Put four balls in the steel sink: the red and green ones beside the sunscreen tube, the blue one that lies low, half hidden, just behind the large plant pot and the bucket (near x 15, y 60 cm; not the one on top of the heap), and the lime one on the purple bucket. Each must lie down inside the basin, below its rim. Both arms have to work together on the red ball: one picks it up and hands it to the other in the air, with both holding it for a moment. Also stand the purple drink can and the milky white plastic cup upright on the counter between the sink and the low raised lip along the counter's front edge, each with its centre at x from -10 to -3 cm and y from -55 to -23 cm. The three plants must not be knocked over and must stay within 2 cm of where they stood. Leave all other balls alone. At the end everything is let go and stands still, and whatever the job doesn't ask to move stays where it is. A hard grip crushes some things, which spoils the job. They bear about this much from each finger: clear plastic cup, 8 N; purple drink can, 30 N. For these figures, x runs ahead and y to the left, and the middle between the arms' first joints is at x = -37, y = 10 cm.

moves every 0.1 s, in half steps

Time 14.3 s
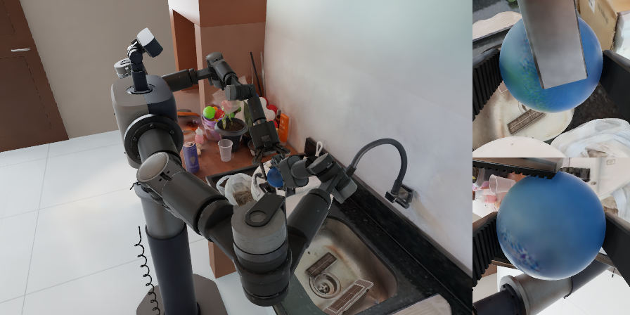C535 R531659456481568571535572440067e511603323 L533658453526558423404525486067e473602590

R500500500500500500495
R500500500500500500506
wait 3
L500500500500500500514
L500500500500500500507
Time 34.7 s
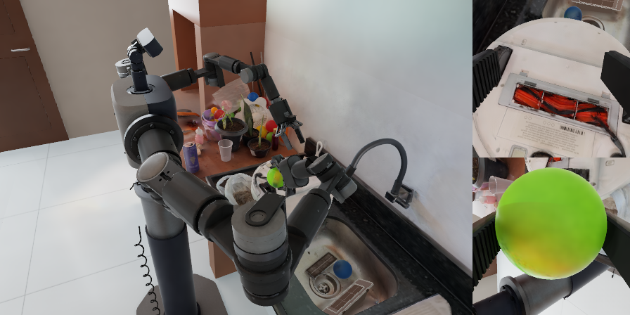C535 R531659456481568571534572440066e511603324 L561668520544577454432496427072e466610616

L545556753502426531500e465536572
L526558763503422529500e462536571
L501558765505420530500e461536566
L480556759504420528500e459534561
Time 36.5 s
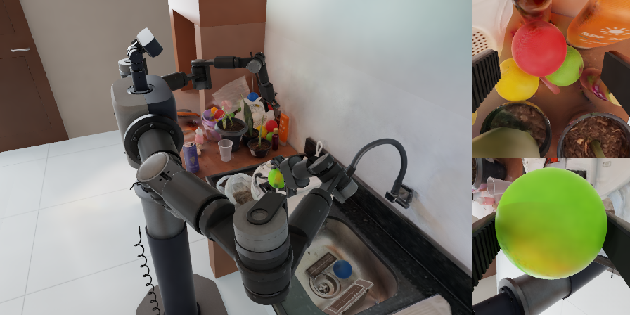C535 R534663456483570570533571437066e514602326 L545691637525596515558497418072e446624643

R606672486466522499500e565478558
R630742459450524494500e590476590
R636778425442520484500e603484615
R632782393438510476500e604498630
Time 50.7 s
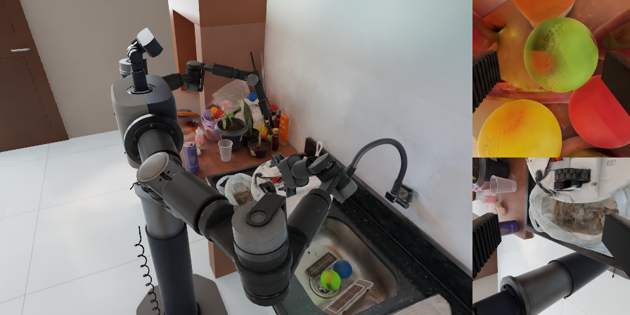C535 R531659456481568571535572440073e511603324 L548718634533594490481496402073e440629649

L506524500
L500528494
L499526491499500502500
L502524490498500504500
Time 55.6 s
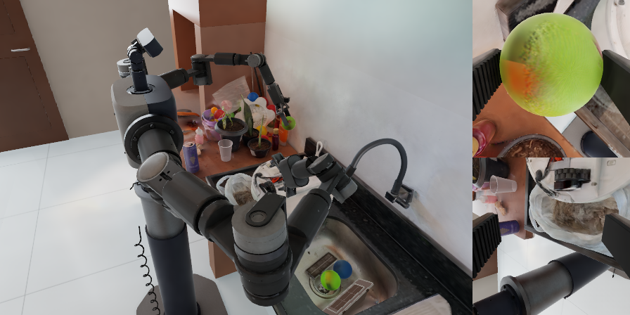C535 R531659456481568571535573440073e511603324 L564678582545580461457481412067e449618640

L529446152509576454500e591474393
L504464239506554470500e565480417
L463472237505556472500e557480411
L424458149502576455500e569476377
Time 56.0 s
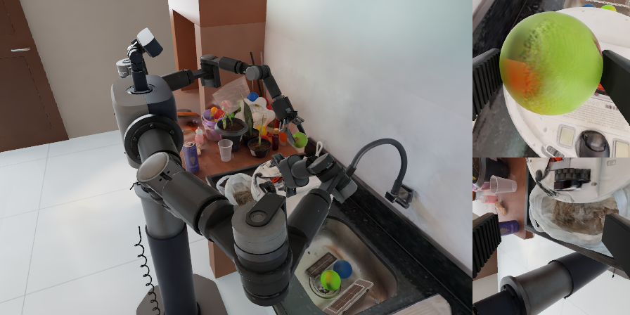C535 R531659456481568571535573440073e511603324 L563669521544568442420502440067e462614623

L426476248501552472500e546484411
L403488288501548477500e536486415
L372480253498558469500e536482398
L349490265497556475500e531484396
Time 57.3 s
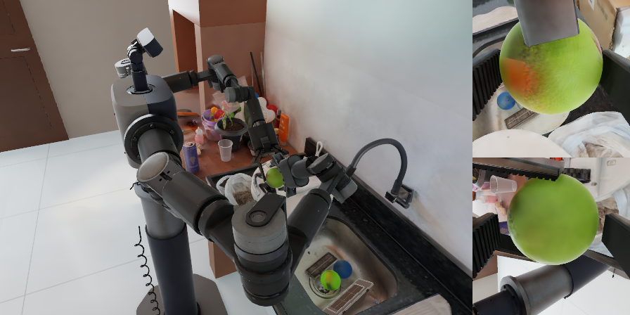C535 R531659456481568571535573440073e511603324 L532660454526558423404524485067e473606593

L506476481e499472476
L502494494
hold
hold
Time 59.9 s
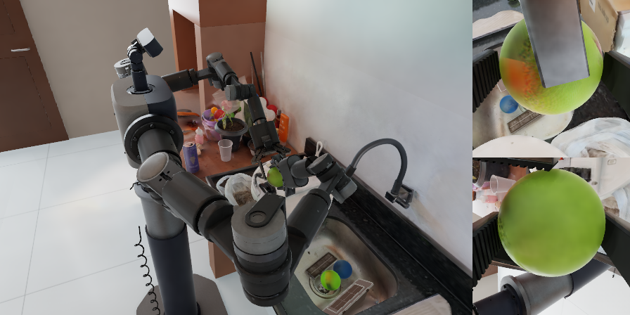C535 R531659456481568571534573440067e511603323 L533658453526558423404525486072e473603590

L494486519
L494482524
L493482521
L496490514
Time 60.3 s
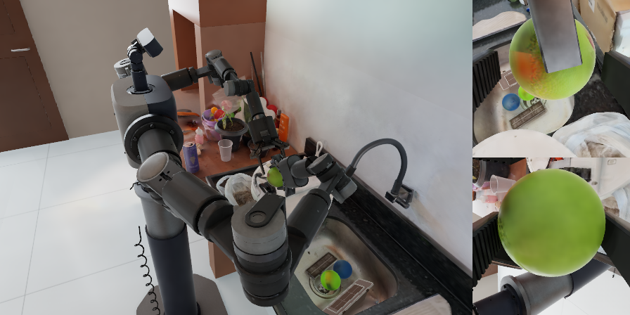C535 R531659456481568571534573440067e511603323 L532655457527558423404525486072e472601594

L500496504
hold
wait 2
L509502510499498502500e500506504
L532508537502490505500e499510513
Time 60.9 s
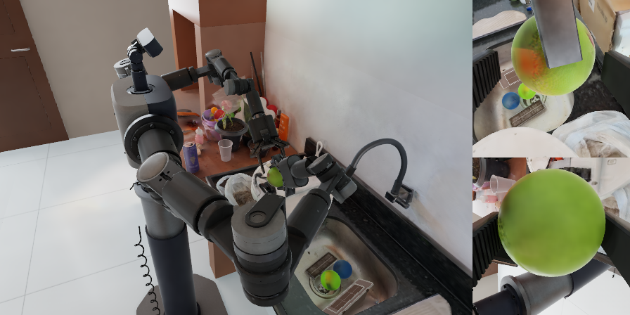C535 R531659456481568571534573440067e511603323 L533655459527558424404524485072e471601596

L563514577508476512500e497512523
L590524616509464519500e495518533
L607532658509454525500e492524544
L613544701511444531500e489530552
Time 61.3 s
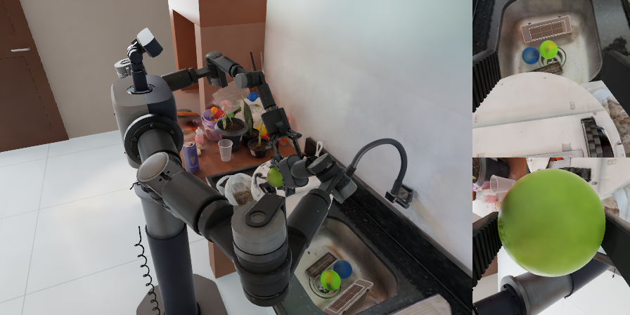C535 R531659456481568571534573440067e511603323 L552662487537569438409511459072e470605603

L606554738513434536500e487534555
L588564769513426540500e484538558
L559572792512418544500e479540561
L524578805509414545500e475542563
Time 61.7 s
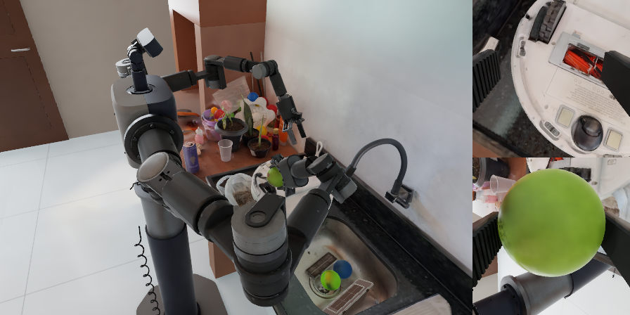C535 R531659456481568571534573440067e511603323 L567676544539586468446494416072e467612614

L484580806509414545500e471542564
L446578794511414546500e471540559
L417572769510418543500e469536552
L398562733509426541500e471534549
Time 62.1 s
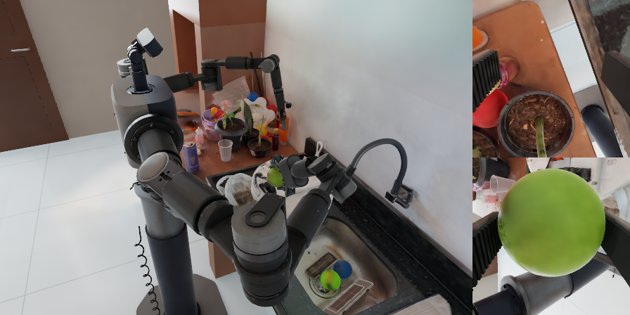C535 R531659456481568571534573440067e511603323 L554691603519598495507494400072e461620626

L390550695509434536500e472530540
L399538648507444529500e475524533
L419526605506460522500e482518523
L451516560503476514500e491512511
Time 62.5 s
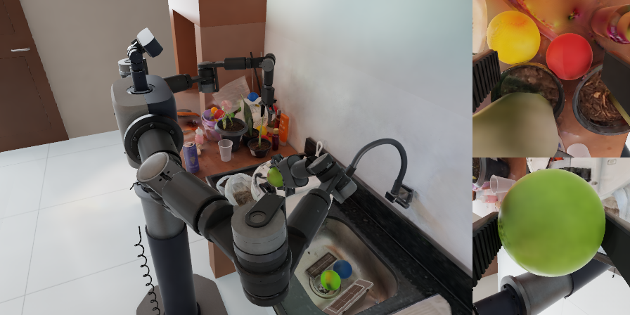C535 R531659456481568571534573440067e511603323 L535697632499600504542503409072e457624632

L483508521500490504500e497504503
L497502503
hold
hold
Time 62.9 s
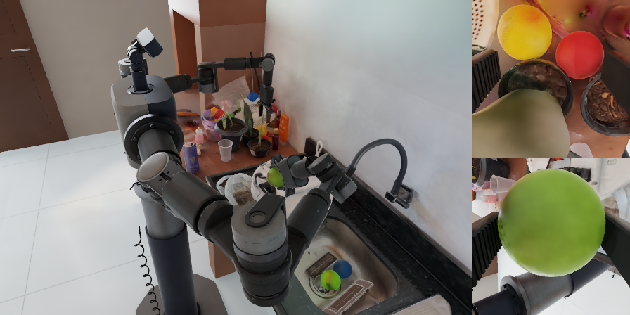C535 R531659456481568571534573440067e512603324 L534698633498600504545504411072e456624632

hold
R528538496494508504500e511498509
R591644480475528509500e541494532
R642776436451544512500e576498562
R583698446466526509500e554500547
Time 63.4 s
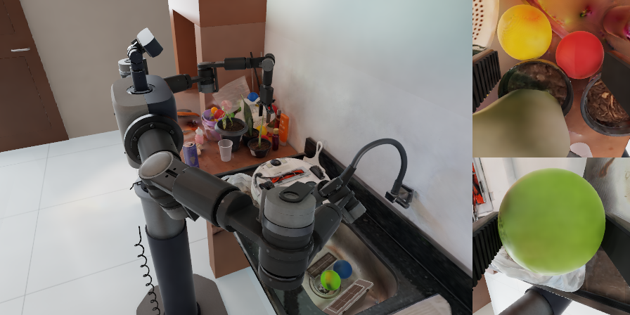C535 R550692449491580559517560422067e520603331 L534698633498600504545504411072e456624633

R569732403456522506500e562510559
R598808333438528493500e582524582
R541712376455514498500e556522558
R520654391467504497500e544526551
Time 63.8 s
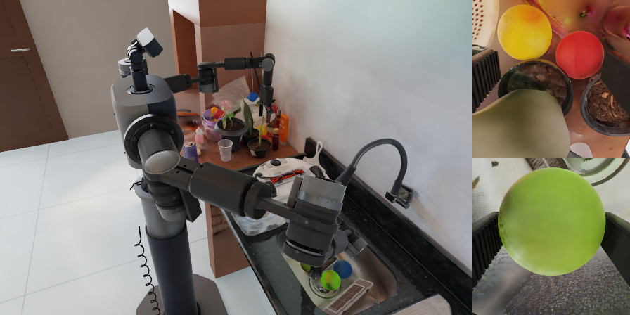C535 R563734426499594534505534406067e531606341 L534698633498600504545504411072e456624633

R530630398471502492500e536524543
R502574438481500499500e521516526
R498516490
hold
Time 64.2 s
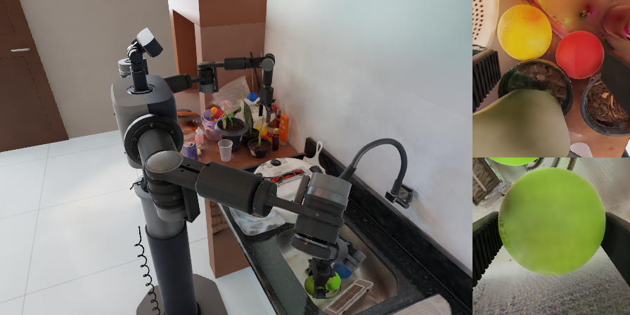C535 R567750414503598522505521402067e535609347 L534698633498600504545504411072e456625632

hold
hold
L505528483506502502500e511514485
L511578448515506506500e527540457
L510590435517510507500e530548450
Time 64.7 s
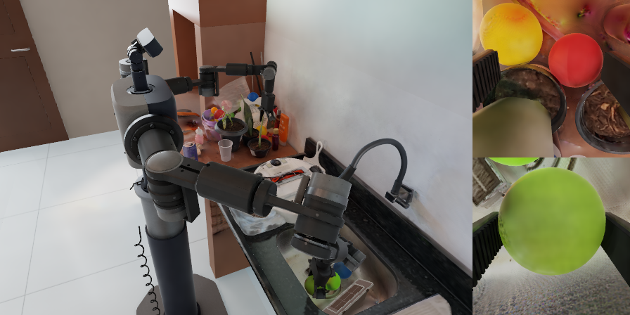C535 R567750414503598522505521402067e535609347 L535705630497600509544510411072e458628629

L503550458507508505500e517528470
L499514487
hold
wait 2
L502506501500500500495
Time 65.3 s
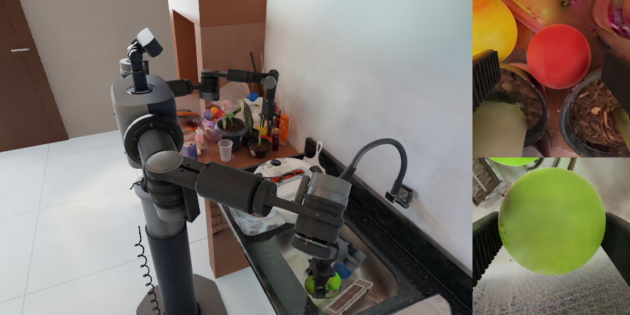C535 R567750414503598522505521402067e535609347 L535712624495599512541513410072e460632625

L503514503500500500495
L503516503500500500495
L502514501500500500492
L501514498500500500492
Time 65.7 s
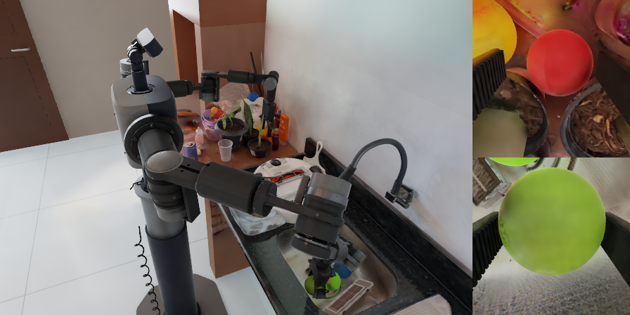C535 R567750414503598522505521402067e535609347 L536714625495599512541513410063e461633625

L498514499500500500494
L498512499
L500510500
L499508497500500500506
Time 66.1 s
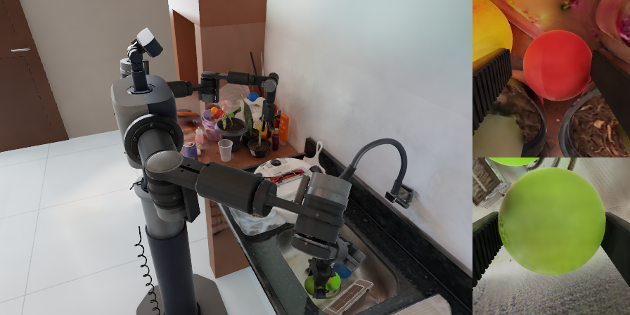C535 R567750414503598522505521402067e535609347 L536716625495599512541513410060e460634625

L497508497499500502506
L498508499499500502505
L498508499
L499508497
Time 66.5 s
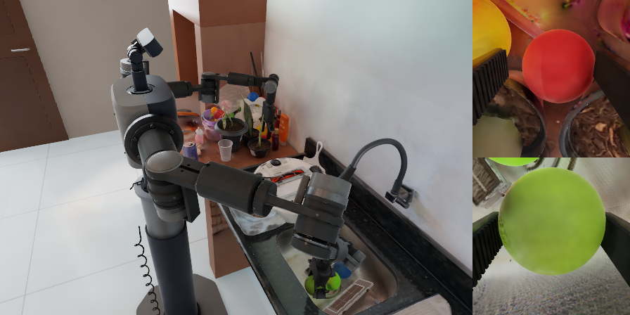C535 R567750414503598522505521402067e535609347 L536717625495599512541513410063e461635624

L499506497499500502500
L498506499499500502511
L499506497499500502511
L499506497499500502508
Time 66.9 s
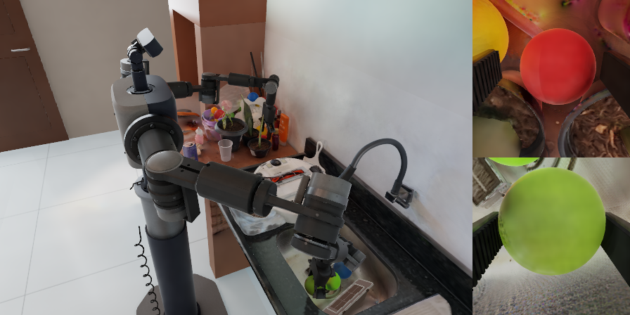C535 R567750414503598522505521402067e535609347 L536719624494599511541513410072e461635623

L499504497
L499504497
L498506499
L498506499
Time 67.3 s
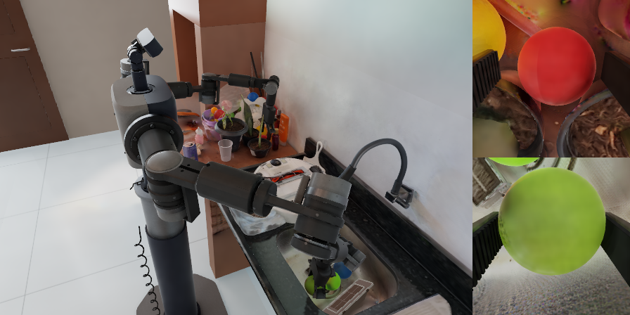C535 R567750414503598522505521402067e535609347 L535719624493599511541513410072e461635623

L499506497
L499506497499500502500
L499504497
hold
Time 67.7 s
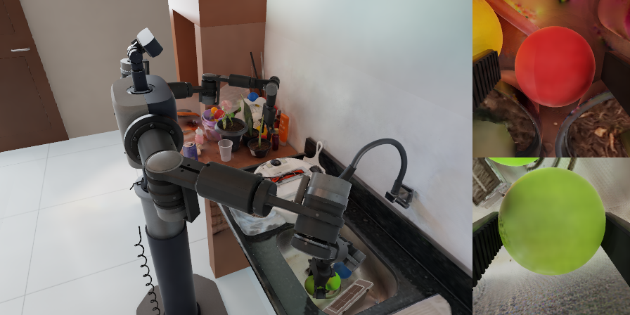C535 R567750414503598522505521402067e535609347 L535720624493599511541513410072e462636622

hold
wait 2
L497512497498500504500
L493524495498502506500
L496520494
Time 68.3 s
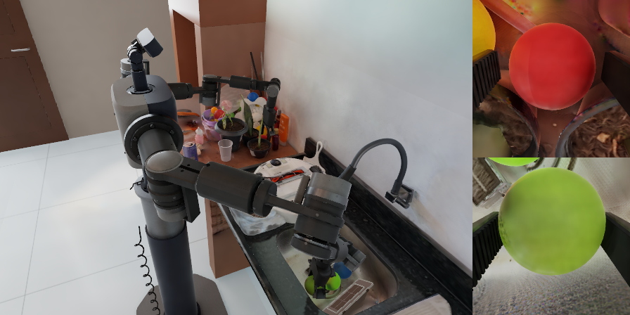C535 R567750414503598522505521402067e535609347 L535723623491599510540513409072e463637620

L497518497500500504500
L498518499
L498518499
L497516501
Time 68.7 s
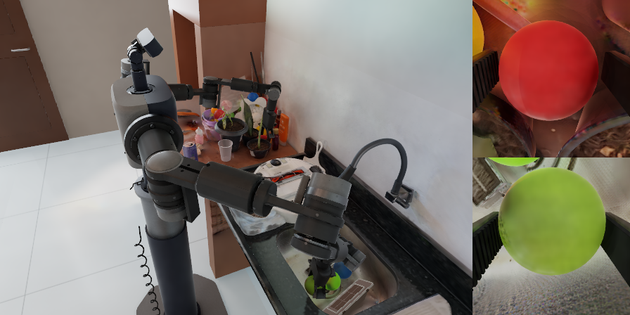C535 R567750414503598522505521402067e535609347 L534726623489599510540513410072e464638617

R499510502 L500510500499500502495
R499518502 L500504500499500502495
R498524499 L501500498500500500495
R498524499 L500498500500500500492
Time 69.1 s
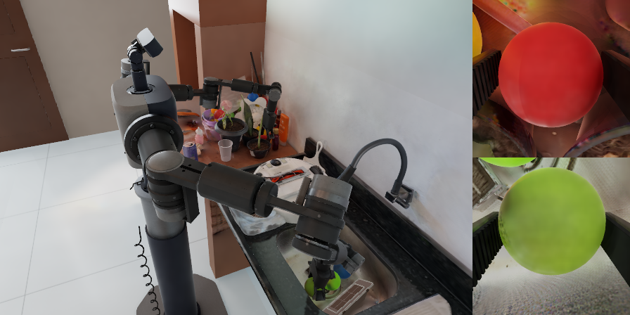C535 R567753414503598522505522402067e536611348 L534727623488599510540514409069e464639616

R496520498 L504492502501500498495
R496516498 L507486503502500496492
R498510499500498500514 L507480503502500494495
R500504500500498500508 L507478503504500491495
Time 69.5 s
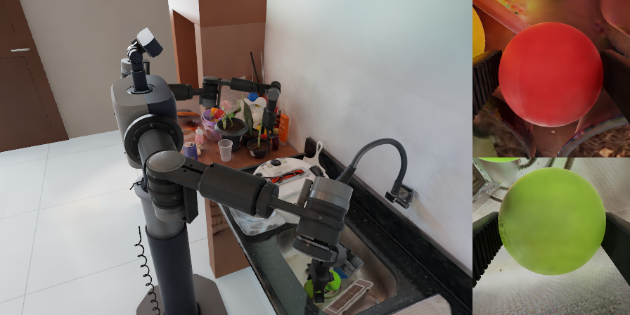C535 R567756414503598522506521402069e537613349 L535725623491599511541514410068e463638619

R500500500500500500507 L509478504504500491506
L507480505503500493500
L505482504
R500490500 L502480505502502496500
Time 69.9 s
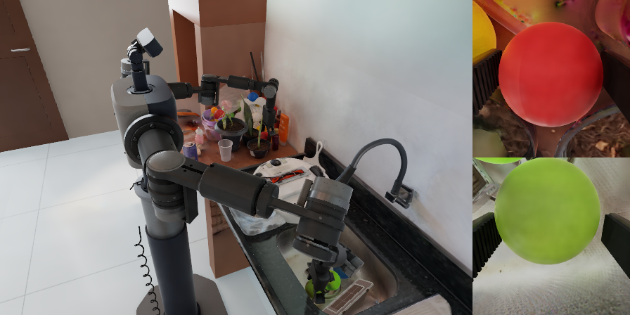C535 R567756414503598522506522403072e537612348 L536721623496599513541514410068e461637623

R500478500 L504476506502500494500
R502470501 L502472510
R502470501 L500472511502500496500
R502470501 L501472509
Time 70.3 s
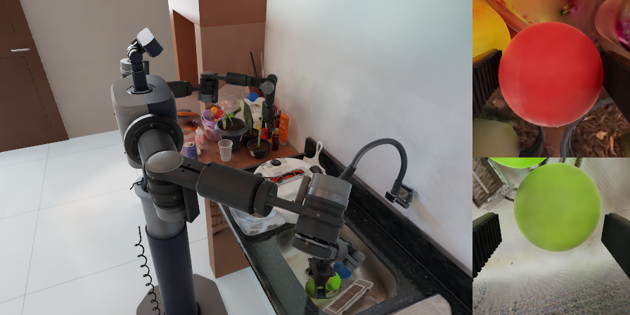C535 R567750415503597522506522403072e536609347 L537716625498599514542514410068e459635626

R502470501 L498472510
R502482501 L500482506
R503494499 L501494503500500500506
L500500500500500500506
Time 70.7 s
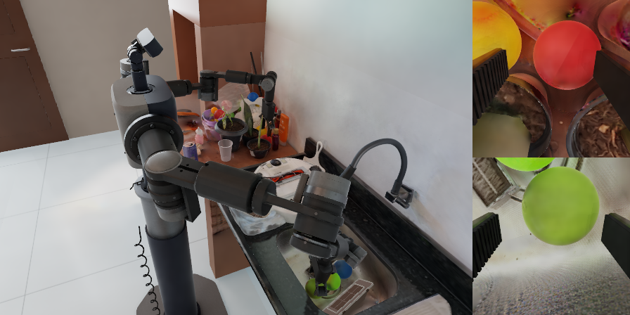C535 R568747415504597522506522403072e535607346 L537713626499599515542514410063e459633627

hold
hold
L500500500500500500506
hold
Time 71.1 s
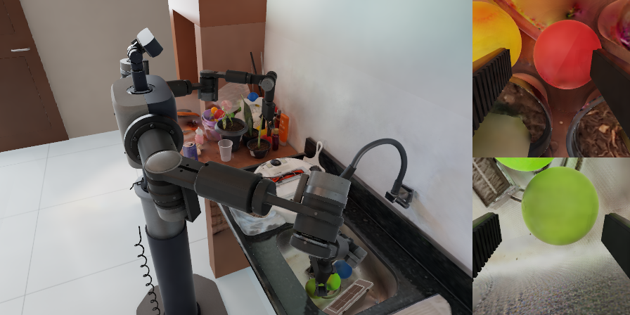C535 R568747415504597522506522403072e535607346 L537713626499599515542514410058e459633627

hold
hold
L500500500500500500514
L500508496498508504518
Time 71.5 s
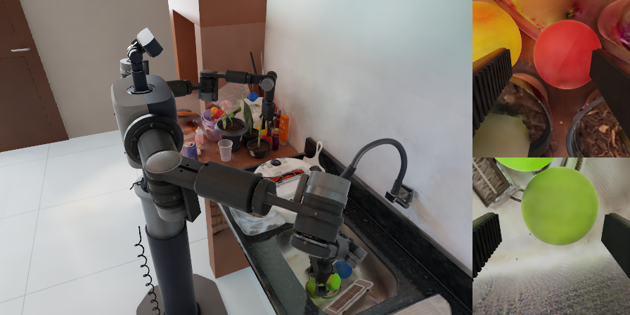C535 R568747415504597522506522403072e535607346 L537713626499599514541514410063e459633627

L502514490495516507515
L503514488495518507507
L500508494498510504500
L502508496
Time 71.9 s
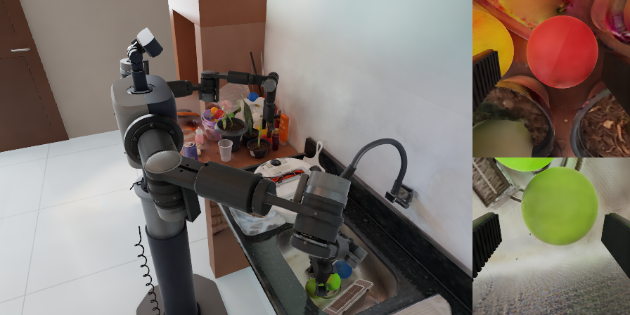C535 R568747415504597522506522403072e535607346 L537715625497599513531513406072e460633625

L502512496
L502514496
L500512496
L499508497
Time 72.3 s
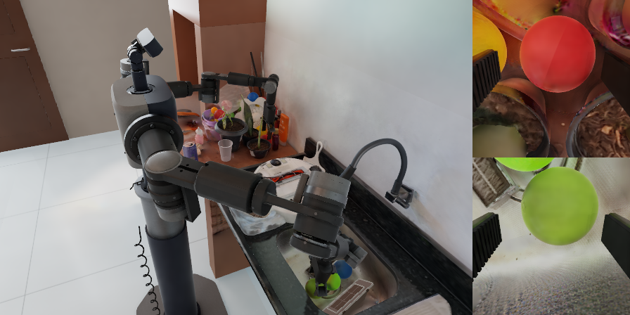C535 R568747415504597522506522403072e535607346 L537717624496599512531513406072e461634624

L501508498
L500510500
L498510499
L498508499
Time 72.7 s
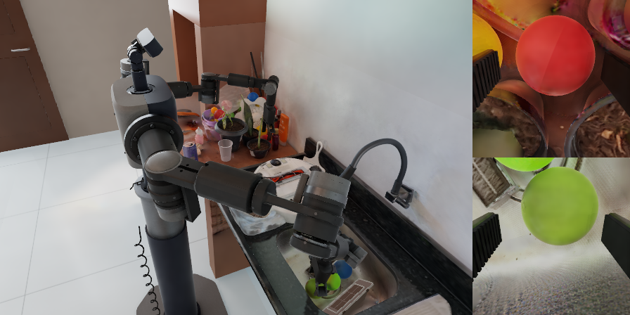C535 R568747415504597522506522403072e535607346 L537719624496599512531513406072e461635624

L501508498
L501508498
L498506499
hold
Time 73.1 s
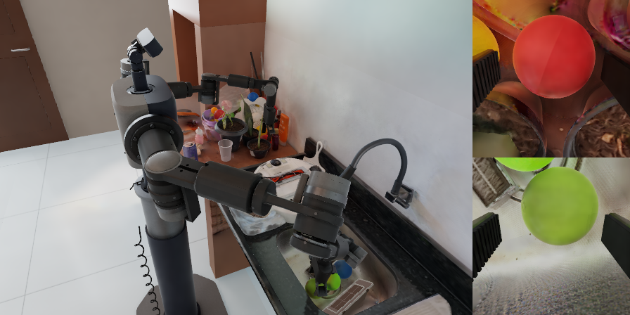C535 R568747415504597522506522403072e535607346 L537720623496599512531513406072e461636623

L500504500
L500504500
L500506500
L500506500
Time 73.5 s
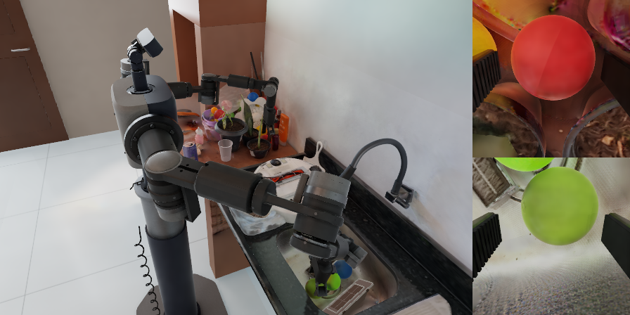C535 R568747415504597522506522403072e535607346 L537721623497599512531513406072e461636623

L498506499
L498506499
L500506500
L500506500
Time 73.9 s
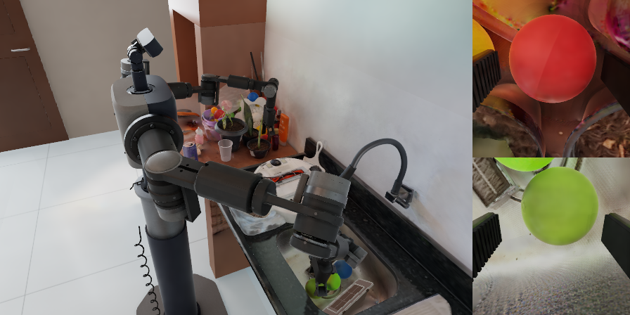C535 R568747415504597522506522403072e535607346 L537722623496599512531513406072e461637623

L500504500
L500504500
hold
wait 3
L498504499501500498500
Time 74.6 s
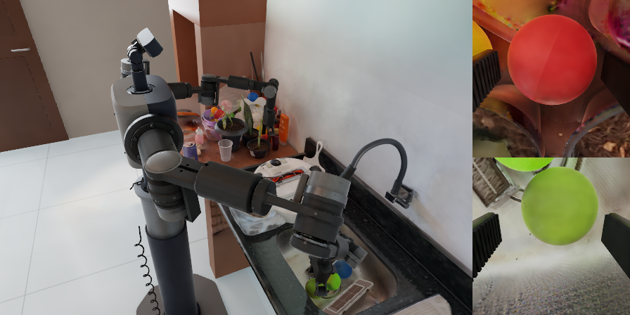C535 R568747415504597522506522403072e535607346 L537723623497599513531513406072e460637623

L497508501
L497510501500500496500
L499510502
L497510501
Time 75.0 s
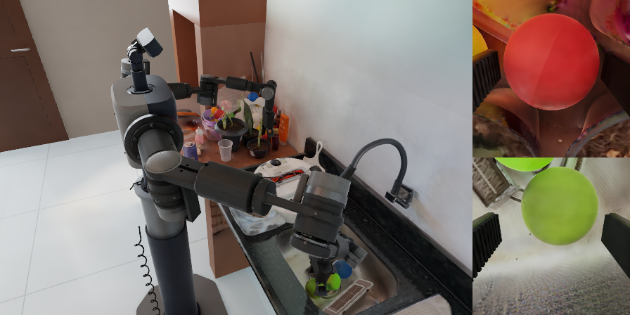C535 R568747415504597522506522403072e535607346 L537725623499599513532512406072e459639626

L499508502501498498500
L500504500
L498504499
L500506500
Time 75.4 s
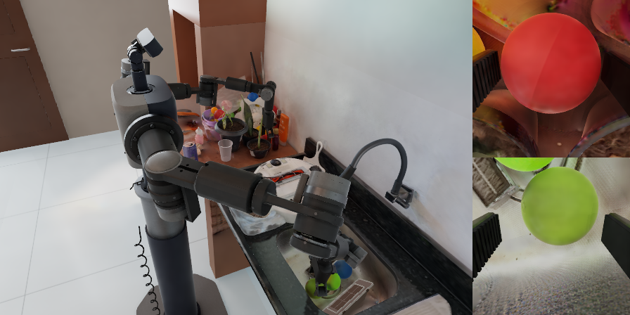C535 R568747415504597522506522403072e535607346 L537726623500599513532512406072e458639626

L499506502
L499506502
L500504500
L500504500
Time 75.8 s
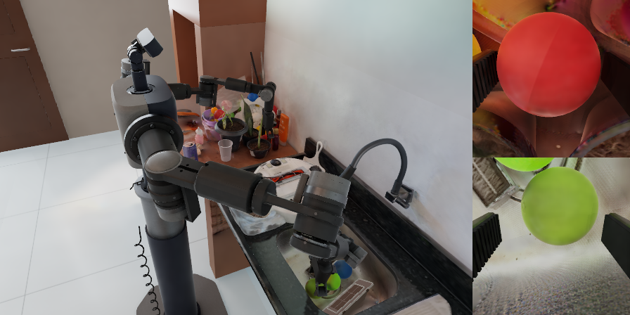C535 R568747415504597522506522403072e535607346 L537727623500599513532512406072e458640626

L500504500
L500504500
L499506502
L499506502
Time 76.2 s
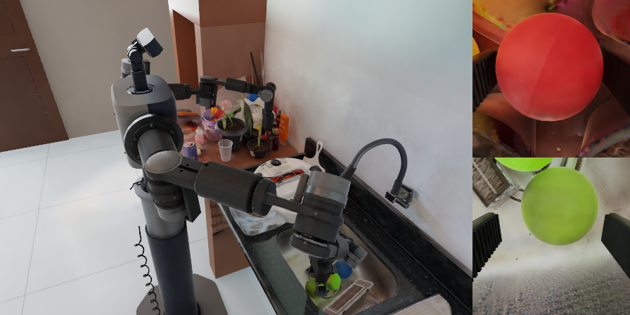C535 R568747415504597522506522403072e535607346 L537727623500599513533512406072e458640626

L498506499
L499504502
hold
L500502500500500500494
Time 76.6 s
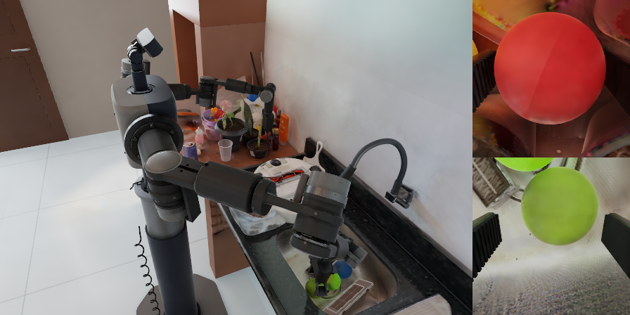C535 R568747415504597522506522403072e535607346 L537728623500599513533512406072e458641626

L500500500500502500494
L500500500500500500494
L500500500500500500488
L500500500500500500494
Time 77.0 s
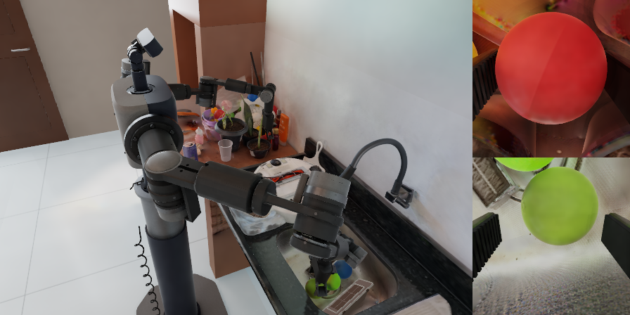C535 R568747415504597522506522403072e535607346 L537728623500599513532512406067e458641626

L500500500500500500489
L500500500500500500494
L500500500500500500494
L500500500500500500494
